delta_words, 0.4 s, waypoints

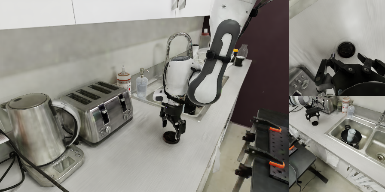R 125 494 591, -1 100 1, 51 1 -86, 88. Camera 526, 1 46 89, 100 -2 0

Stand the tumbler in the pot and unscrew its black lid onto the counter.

R right 6 up 55 near 2 tipnear 1 tipright 1
